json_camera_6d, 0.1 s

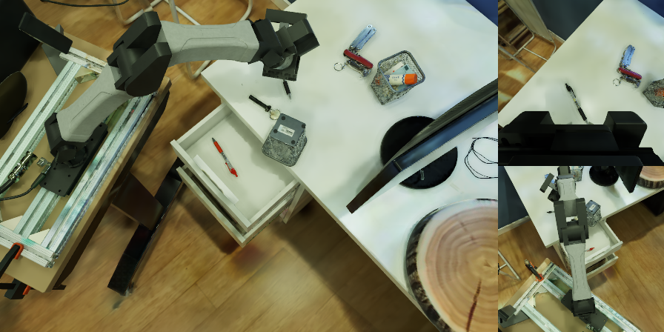R 88 -231 1060, 23 -20 95, 96 20 -19, 34. Camera 1031, 0 -29 -96
{"arm": {"position": [0.088, -0.231, 1.060], "rotation": [0.154, -0.958, -0.241, 0.962, 0.201, -0.187], "gripper": 0.034}}

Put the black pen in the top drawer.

{"arm": {"position": [0.094, -0.245, 1.094], "rotation": [-0.151, -0.950, -0.274, 0.982, -0.112, -0.154], "gripper": 0.035}}
